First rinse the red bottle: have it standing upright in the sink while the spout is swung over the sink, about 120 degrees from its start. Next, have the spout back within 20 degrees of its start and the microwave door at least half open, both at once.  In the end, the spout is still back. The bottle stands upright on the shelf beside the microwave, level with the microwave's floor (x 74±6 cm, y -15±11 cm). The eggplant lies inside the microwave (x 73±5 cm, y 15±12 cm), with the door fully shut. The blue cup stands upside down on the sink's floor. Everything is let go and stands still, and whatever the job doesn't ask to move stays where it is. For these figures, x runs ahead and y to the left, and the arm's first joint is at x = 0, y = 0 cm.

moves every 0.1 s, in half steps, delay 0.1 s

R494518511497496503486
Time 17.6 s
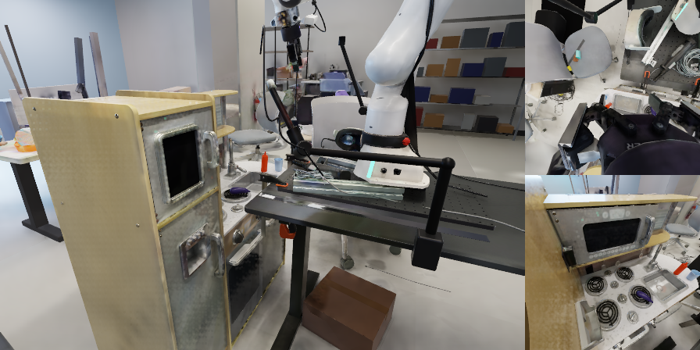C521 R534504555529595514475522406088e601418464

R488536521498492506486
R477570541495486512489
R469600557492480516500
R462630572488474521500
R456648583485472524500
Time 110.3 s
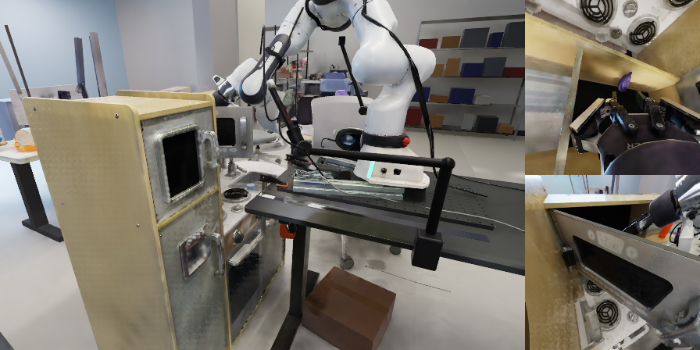C521 R429554526427568495506500400046e558448521

R600438510501500480500
R590444510502500481500
R576450508501500483500
R565454509501502486500
R549460509502502491500
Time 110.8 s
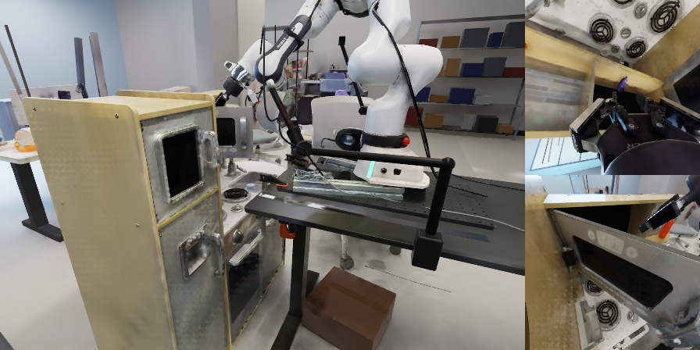C521 R444545529435576494507499400046e576438518

R536464509502502494500
R522472508
R511474506
R504476508
R498476509
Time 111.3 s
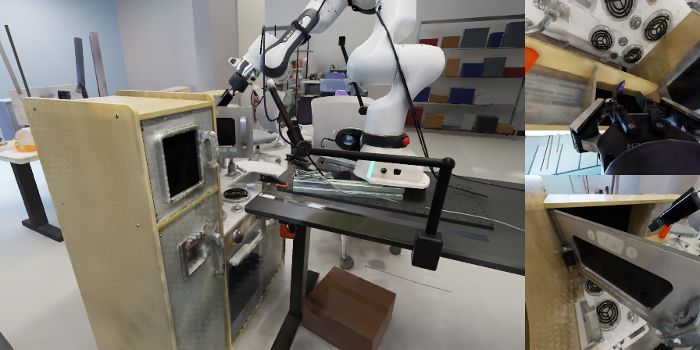C521 R450543529438578493507497400046e583436517

R498476512506502502500
R498476512506502502500
R498478512
R498484509
R498490506
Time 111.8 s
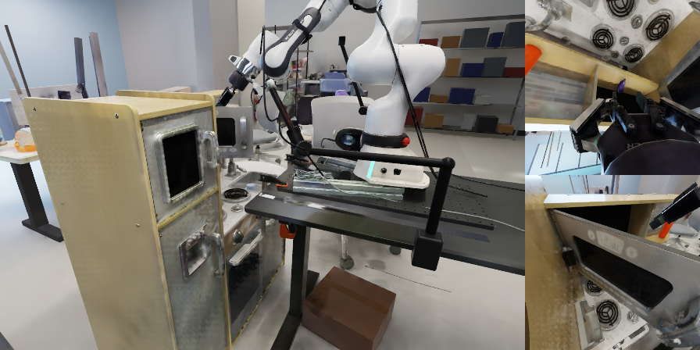C521 R450540529438578495507499400046e584435516

R497496503
hold
hold
hold
hold
R505496491500498497460
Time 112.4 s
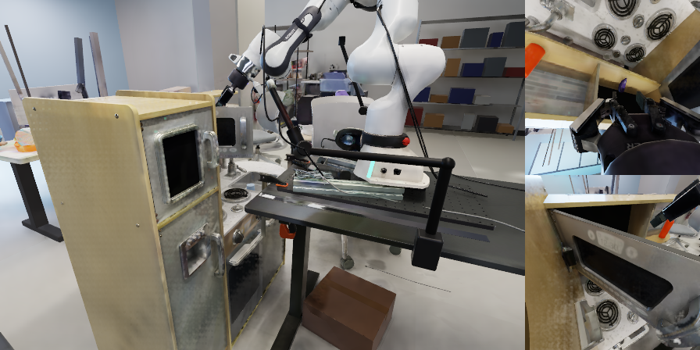C521 R450540530438578496506500400046e584434515

R512492482501494496460
R528486466502490491460
R541482453503486487468
R554480441504482483477
R560476436507480482487
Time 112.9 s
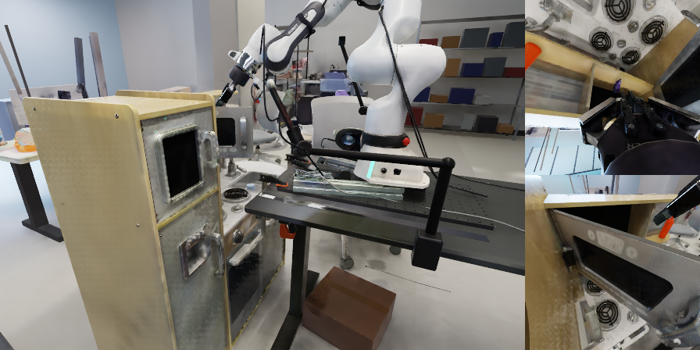C521 R453537525442581494511500401008e588433513

R564472431508476481500
R566470430508474481500
R569462422509470479500
R570454415509468479500
R578440401508462478500
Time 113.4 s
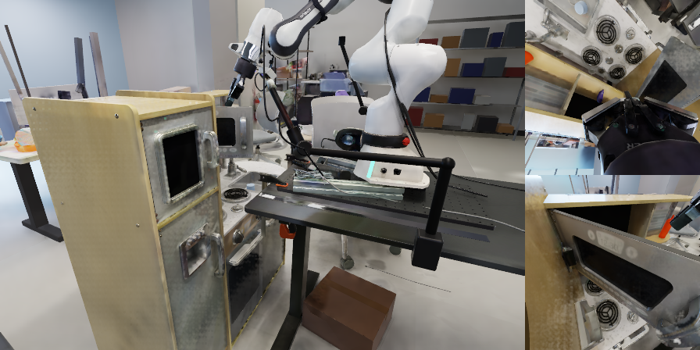C521 R466534511458590491523501403000e599429508

R586430389508458478500
R581428370504460483500
R574428356501462486500
R549450352498472496500
R525470350496484502500
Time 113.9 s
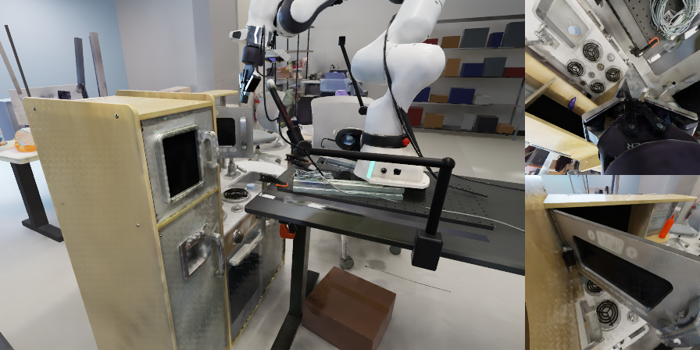C521 R482528488480598491543501410000e609429505

R508510393492490506500
R496540435492494506500
R481534505490500512500
R466522560490506518500
R457498602491512521500
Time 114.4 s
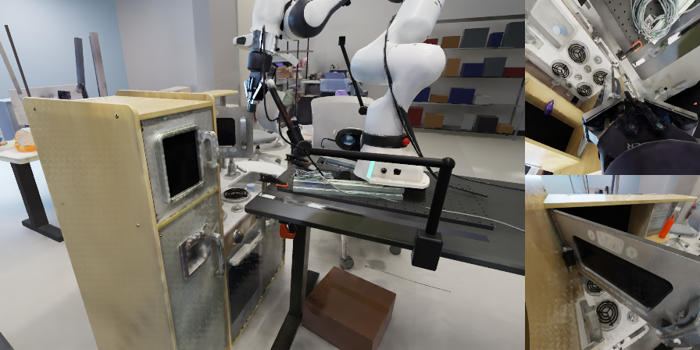C521 R488534476483598491546499411000e609429505

R454484625491514524500
R441474635491516526500
R425468638493516528500e501516527
R406468630494518529500e471508526
R390470622494518529500
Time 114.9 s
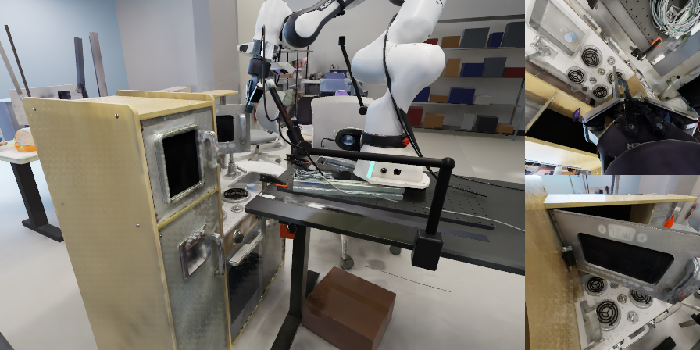C521 R484537498475596490531498405000e609431507

R371474604497518529500
R359476594500520526500
R357478577502520523500
R360480566503520521500
R369482558505520519500
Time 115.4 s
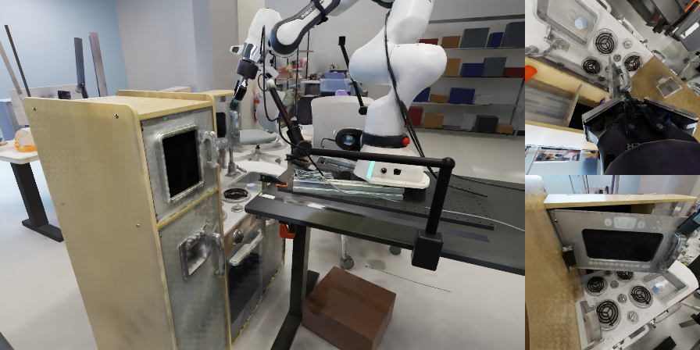C521 R467537516462592491517497402000e598431511

R377484555503520518500
R389484554503520518500
R396486551502520517500
R412488544500516516500
R424488536500514513500
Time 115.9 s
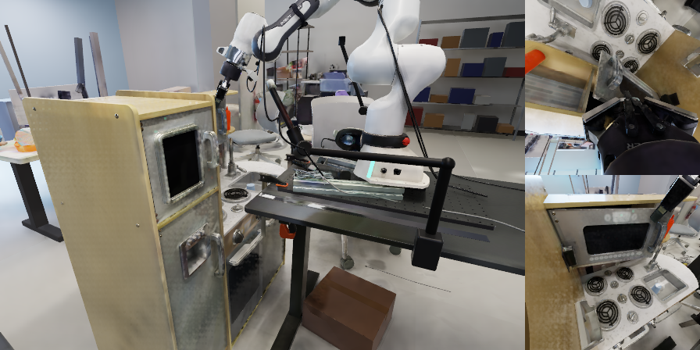C521 R449536525455589497505500400000e582431511

R439490527498510512500
R448494522500508510500
R463496514499504507500
R474500507499502507500
R482502503
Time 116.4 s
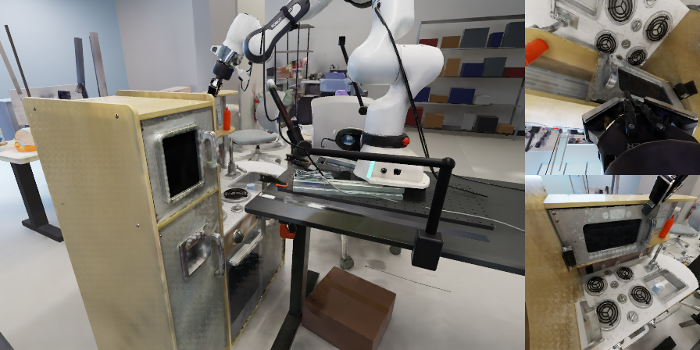C521 R441535530452587501499500400000e576433511

R487504500
R488506498
R488506498
R490506497
R493504496
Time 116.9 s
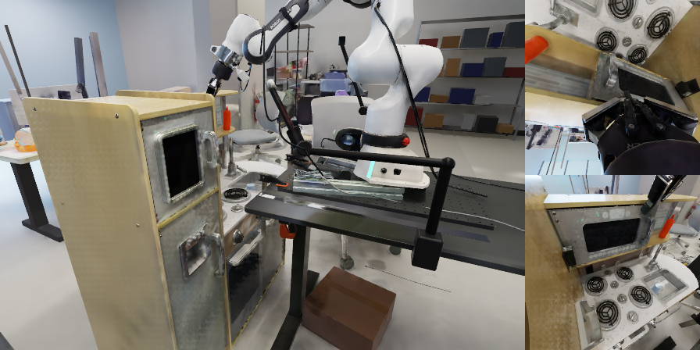C521 R440535530450587501499501400000e575433511

R493500499
R493498499
R493496499
R493496499
R494496501
R494496501
R494496501
R494496501
R494496501
R505494497
R519492492
R537488486
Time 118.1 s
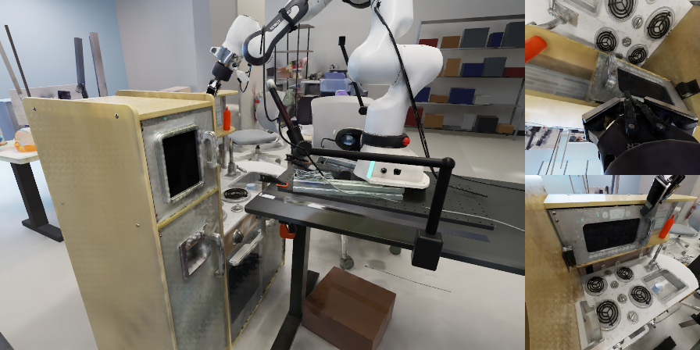C521 R440536530450587501499500400000e575433511

R558486480
R576484480
R586484480
R588482481502498494500
R585480485504498493500
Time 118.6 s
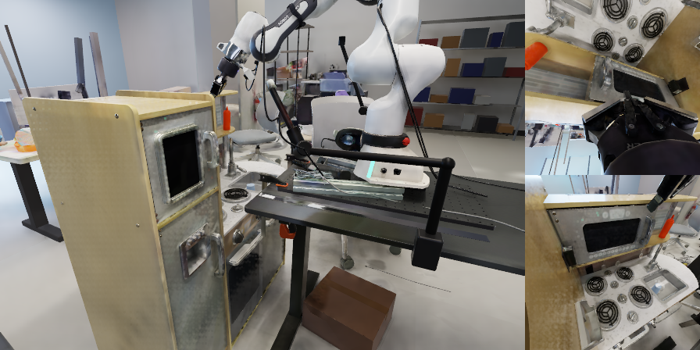C521 R446531527447585499498498400000e583431510

R580482485505496494500
R574484488505496491500
R563488490505496491500
R550490492505496491500
R536494494504496493500
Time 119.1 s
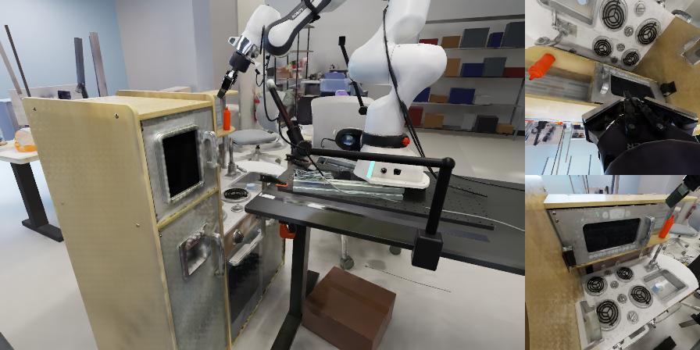C521 R456527525447585500497498400000e593428506

R525496498504496493500
R520496498504496495500
R517496501504496495500
R517496501504496495500
R514496501504496495500
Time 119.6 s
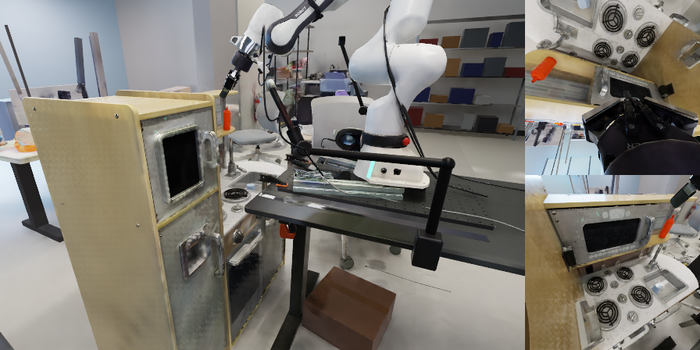C521 R458527524448585500497498400000e595427505

R512496502504496495500
R509496502
R504498501
hold
hold
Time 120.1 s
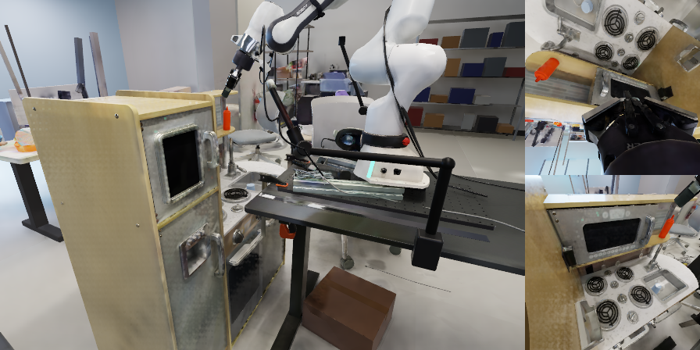C521 R460526525450586501499500400000e597427504

hold
hold
R498500499499500502540
R498500499499500502540
R498500499499500502540
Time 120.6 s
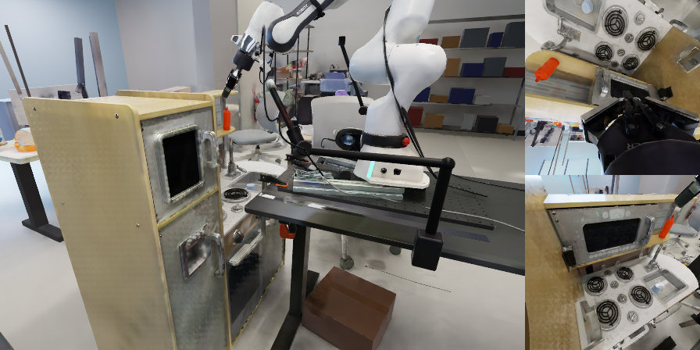C521 R460526525450587501499500400008e597427504

R498500499499500502540
R498500499499500502537
R498500499499500502528
R498500499499500502519
R497500500499500502509
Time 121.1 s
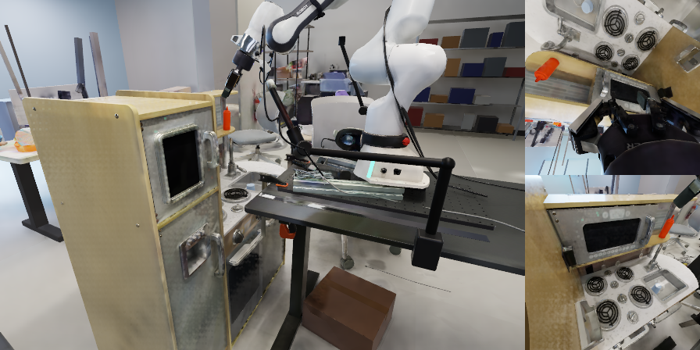C521 R460526525450587501499500400055e597427504

R499500502
R499500502
hold
hold
hold
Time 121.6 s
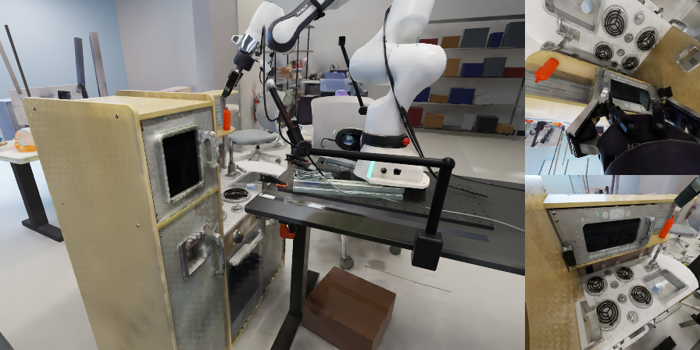C521 R460526525450586500499500400060e597427504

hold
hold
hold
hold
hold
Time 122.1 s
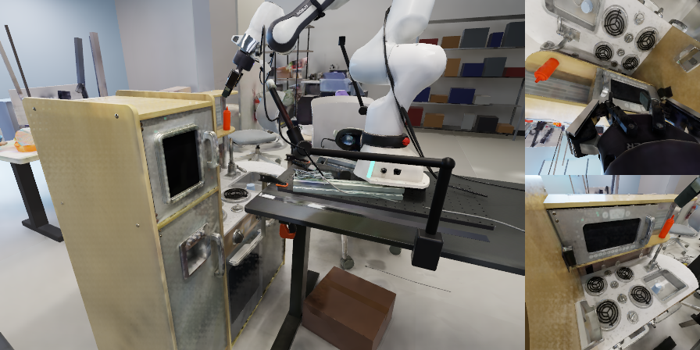C521 R460526525450586500499500400060e597427504

hold
hold
hold
hold
hold
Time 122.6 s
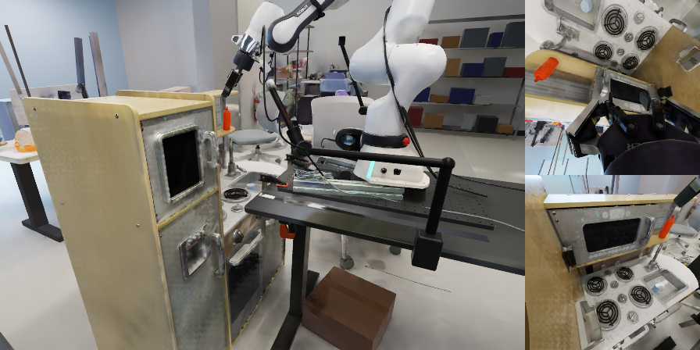C521 R460526525449586500499499400060e597427504

done
